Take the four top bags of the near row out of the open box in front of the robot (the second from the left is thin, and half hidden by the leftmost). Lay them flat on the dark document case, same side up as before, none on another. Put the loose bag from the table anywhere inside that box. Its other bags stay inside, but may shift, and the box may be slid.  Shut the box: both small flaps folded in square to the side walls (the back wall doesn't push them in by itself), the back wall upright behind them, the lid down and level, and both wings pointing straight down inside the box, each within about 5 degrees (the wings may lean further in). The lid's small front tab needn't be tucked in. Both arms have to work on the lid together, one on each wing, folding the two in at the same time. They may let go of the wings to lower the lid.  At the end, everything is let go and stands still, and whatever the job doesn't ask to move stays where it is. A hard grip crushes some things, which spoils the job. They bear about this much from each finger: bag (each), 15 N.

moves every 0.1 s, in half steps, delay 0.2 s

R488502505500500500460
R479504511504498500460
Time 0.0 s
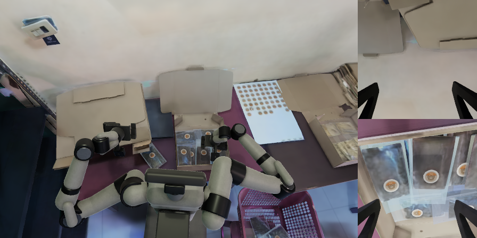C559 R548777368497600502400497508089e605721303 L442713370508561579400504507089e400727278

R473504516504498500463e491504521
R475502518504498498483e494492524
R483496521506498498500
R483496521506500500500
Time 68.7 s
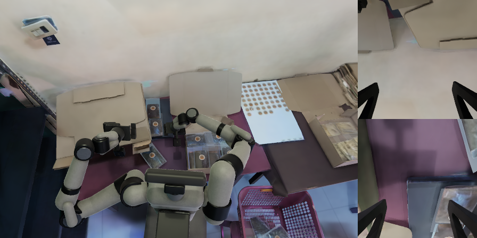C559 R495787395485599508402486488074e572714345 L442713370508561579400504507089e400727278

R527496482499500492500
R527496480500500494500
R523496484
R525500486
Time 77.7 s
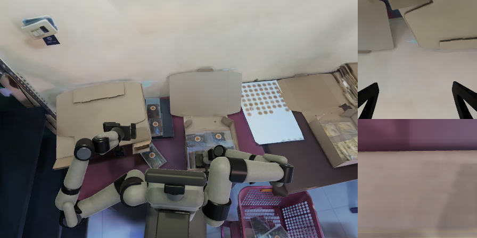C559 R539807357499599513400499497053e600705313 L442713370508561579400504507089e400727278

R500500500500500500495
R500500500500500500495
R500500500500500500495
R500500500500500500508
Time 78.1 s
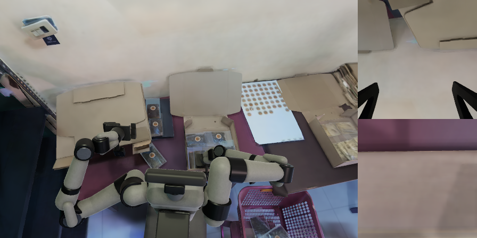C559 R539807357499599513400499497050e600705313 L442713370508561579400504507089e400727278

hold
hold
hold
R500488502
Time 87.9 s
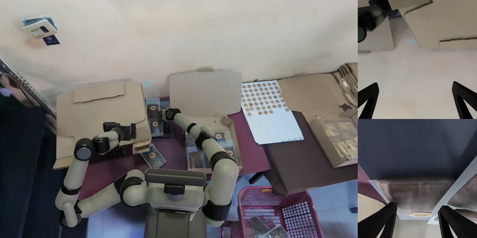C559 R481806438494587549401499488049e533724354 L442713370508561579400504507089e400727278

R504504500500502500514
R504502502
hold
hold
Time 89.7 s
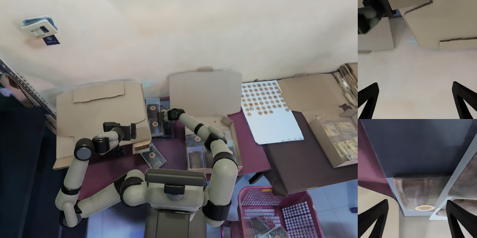C559 R483801433491588547401496489069e545725352 L442713370508561579400504507089e400727278

R510486473492496503500
R510484473492496503500
R507490479494496500500
R509492481494496498500
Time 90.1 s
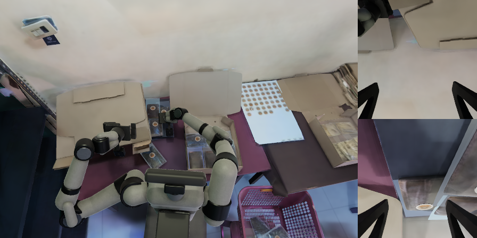C559 R485798428488590541401492488069e551724352 L442713370508561579400504507089e400727278

R508490475492496501500
R510486471492496501500
R516488473494496498500
R516488471492496499500
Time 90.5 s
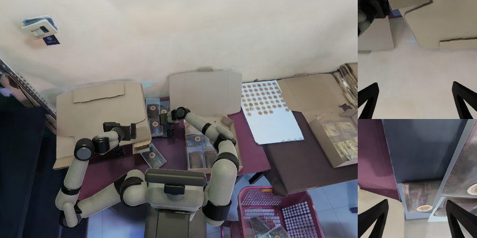C559 R486796424486592537401490488069e555723351 L442713370508561579400504507089e400727278

R514488471492498501500
R512486473492498501500
R512488475494496498500
R512488477494496498509
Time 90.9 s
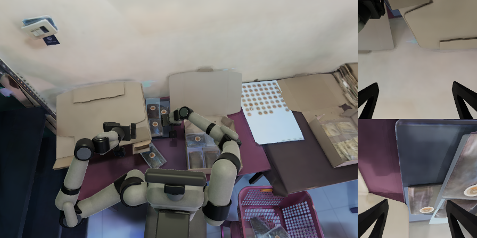C559 R489794419485594532401489488069e560722350 L442713370508561579400504507089e400727278

R514488475494498498509
R516488473494498498506
R516488473494498498500
R516490475494498498500
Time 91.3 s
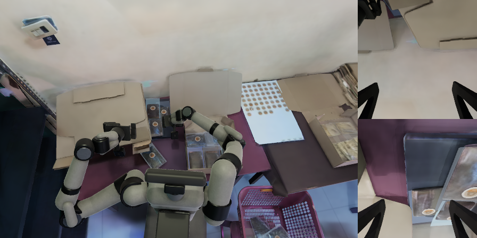C559 R492791415485595528401488488077e564720348 L442713370508561579400504507089e400727278

R516488475494498498500
R516488473492496497500
R514488475494496496500
R516490477496498498500e519498491
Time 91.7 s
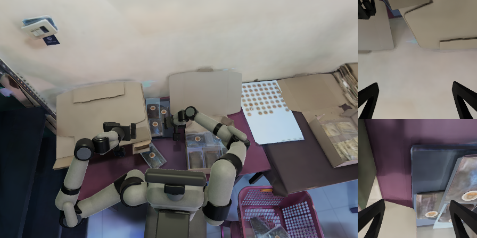C559 R495789410485596524401488488078e568718347 L442713370508561579400504507089e400727278

R520492475496498498500e521500489
R522496474494498498500
R523494478494500498500
R521490479
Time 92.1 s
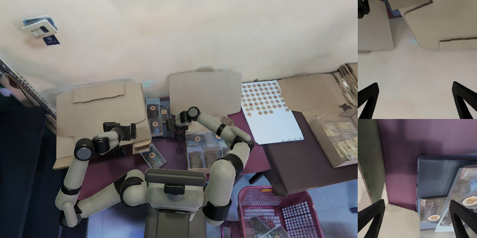C559 R498788405487597521401489488078e572717345 L442713370508561579400504507089e400727278

R521490479496498498500
R523492480496500496500
R521494479496498496500
R521496481
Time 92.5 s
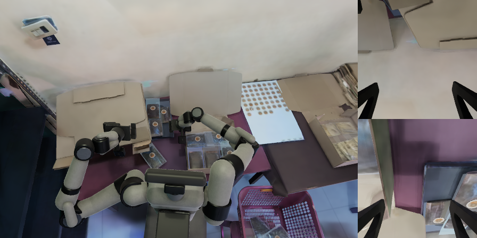C559 R503786402487598518401489489078e576715343 L442713370508561579400504507089e400727278

R525498484498500496500
R527500482
R525500480498498496500
R527500482
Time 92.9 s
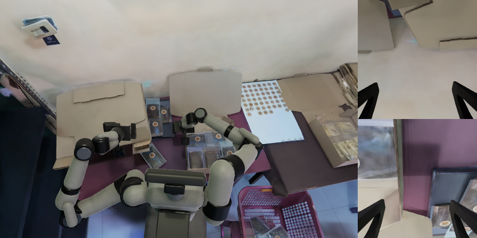C559 R508786399490598516401491490078e580713341 L442713370508561579400504507089e400727278

R525500482498500498500
R525500482496500498500
R521500485
R521498485498498498500
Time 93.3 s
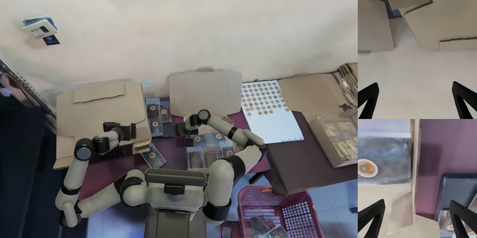C559 R513786396492599515401493491078e583711338 L442713370508561579400504507089e400727278

R523500482
R525500482498498496500
R525502482
R523500482498498498500
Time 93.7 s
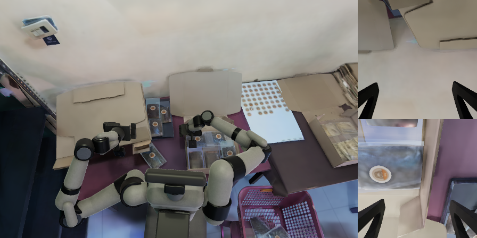C559 R519786394494599514400495492078e586709336 L442713370508561579400504507089e400727278

R527502484498500496500
R527502484
R521500485e515500485
R521500485500498498500e515500485
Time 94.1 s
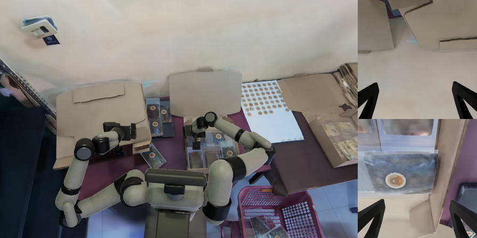C559 R524787392496599513400497493078e589708333 L442713370508561579400504507089e400727278

R523502484
R529502486500500496500
R529502486498500496500
R525502486
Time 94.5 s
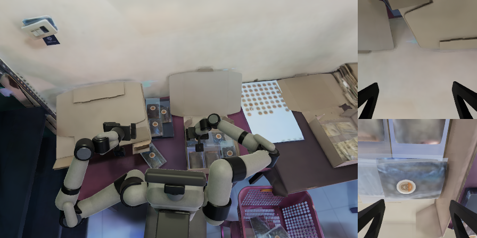C559 R529787389498599513400498493078e591707330 L442713370508561579400504507089e400727278

R525502484498498498500
R525502484500498496500
R523502484
R521502485498498498500
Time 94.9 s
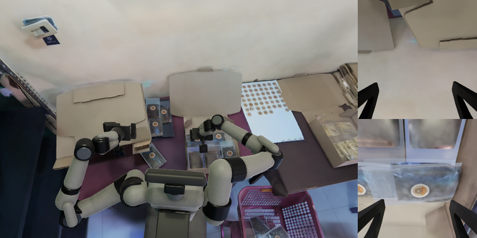C559 R535787387500599512400501495078e594705327 L442713370508561579400504507089e400727278

R525502484
R527504482498498496500
R527504482
R525502482498498496500
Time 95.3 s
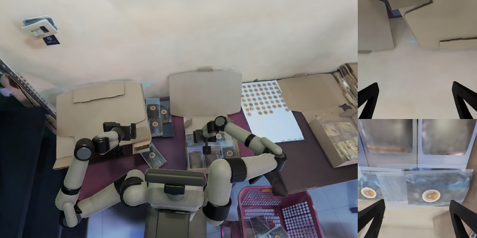C559 R540788385502599512400502495078e596703325 L442713370508561579400504507089e400727278

R525502484
R525504482498498498500
R523502484
R523504482498498496500
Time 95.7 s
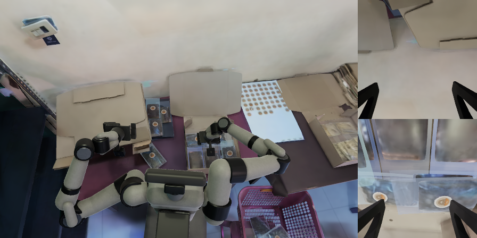C559 R545788383504599511400505496078e597701322 L442713370508561579400504507089e400727278

R525504482
R525504482498498496500
R525504482
R525504480498498498500
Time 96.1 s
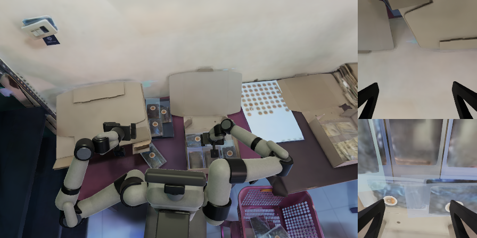C559 R551788380506599511400507496078e599699319 L442713370508561579400504507089e400727278

R525504480498500498500
R525504480498500496500
R521504483
R521504485498498498500
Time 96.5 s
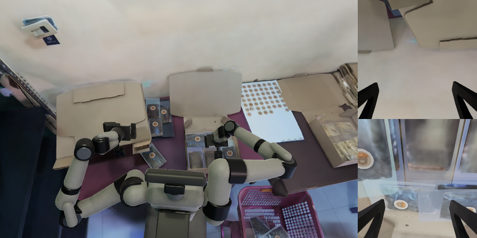C559 R556789378509599510400509498078e600697316 L442713370508561579400504507089e400727278

R525504484
R525504482496498498500
R525504480
R523504482498500496500
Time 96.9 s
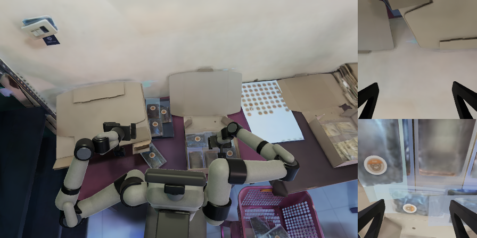C559 R562789376510599510401511498078e601695314 L442713370508561579400504507089e400727278

R525504482
R519504485
R517502487498498498500
R515502487
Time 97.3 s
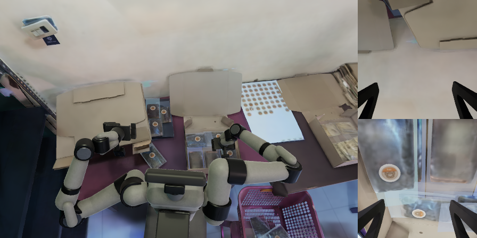C559 R567790373513599509401513499078e602694311 L442713370508561579400504507089e400727278

R507502489e505506492
R507502489e505506492
R509504489498500498500
R513502491
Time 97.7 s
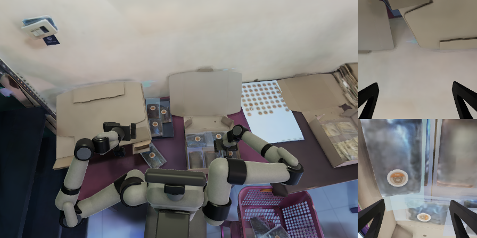C559 R569790372513599508401513498078e602693309 L442713370508561579400504507089e400727278

R510500493
R510500493
R508500493
R506500494
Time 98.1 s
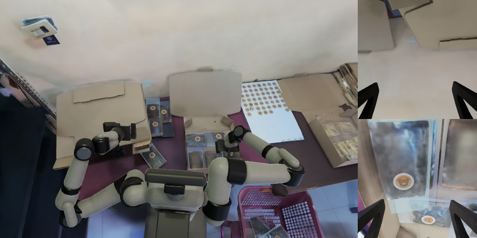C559 R572790371514599508401515499078e603693308 L442713370508561579400504507089e400727278

R505502492
R505500492498498498500
R506500494
R506500494
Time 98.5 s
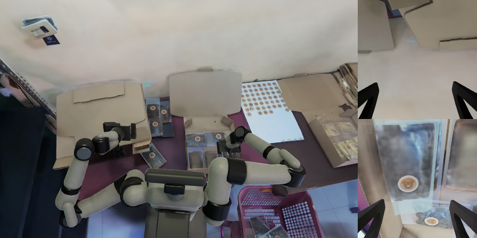C559 R574791370515599508401515499078e603693307 L442713370508561579400504507089e400727278

R508500493
R508500493
R506500494
R506500494498498498500
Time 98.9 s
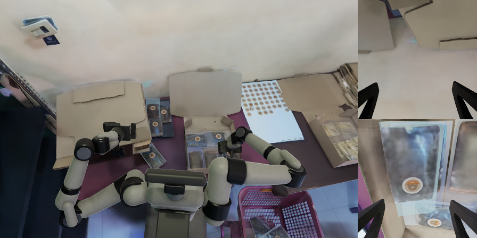C559 R576791369516598507401516500078e603692307 L442713370508561579400504507089e400727278

R504500494
R500500496
hold
hold
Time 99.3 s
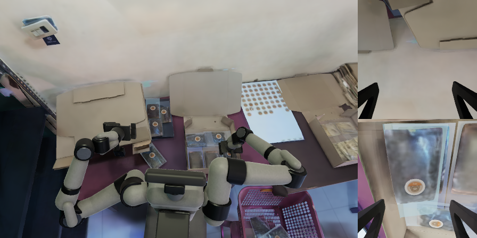C559 R576791369516598507401516499078e603692306 L442713370508561579400504507089e400727278

R503510492502498500500
R505520490
R505526486502502502500
R501524488504500502500
R503522492
R501520492502500502500
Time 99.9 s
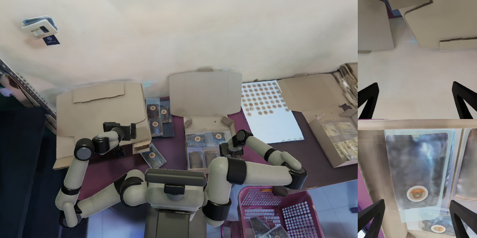C559 R578794367517598509401517499078e604693305 L442713370508561579400504507089e400727278

R502520496
R502516496502500502500
R502514496
R504514496502502500500
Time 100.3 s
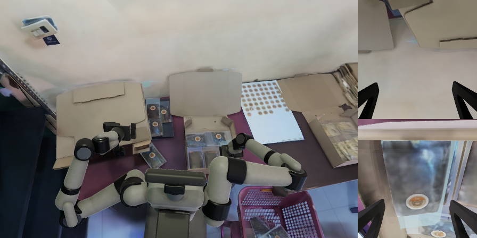C559 R578797366516598511401516499078e604694305 L442713370508561579400504507089e400727278

R502516496
R502514496502500500500
R504514496
R502512496
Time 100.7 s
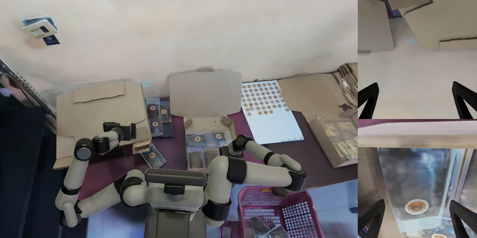C559 R579799366516598513401517500078e604694305 L442713370508561579400504507089e400727278

R502512496502500502500
R504510498
R502510496
R500512498
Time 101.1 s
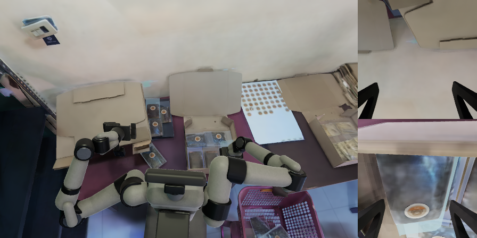C559 R579801366516598514401516499078e604695304 L442713370508561579400504507089e400727278

R500514498
R500514496
R500514496
R500514498
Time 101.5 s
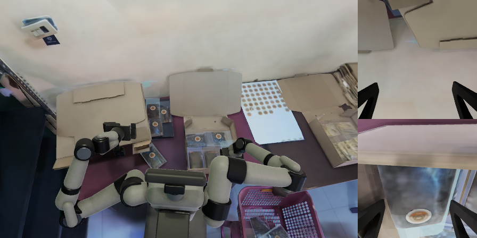C559 R580803365517598514401517500078e604696304 L442713370508561579400504507089e400727278

R500512498
R500508498500502500495
R500506498500502500495
R500504498500500500495
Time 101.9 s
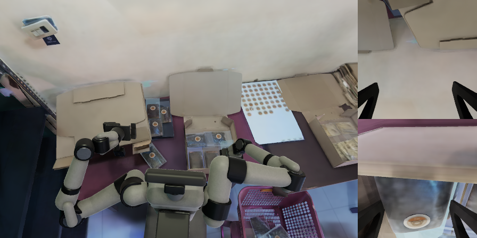C559 R580804365516598514401516500077e604697305 L442713370508561579400504507089e400727278

R500504500500500500495
R500504498500500500495
R500504500500500500495
R500502500500500500495
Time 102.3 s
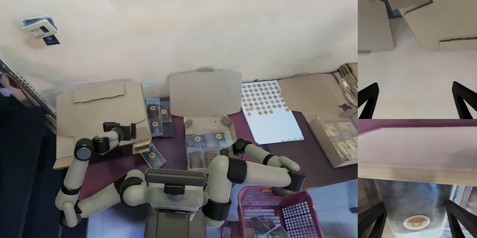C559 R580805365516598514401516500069e604697305 L442713370508561579400504507089e400727278

R500502498500500500495
R500500498500500500495
R500500500500500500495
R500500500500500502495
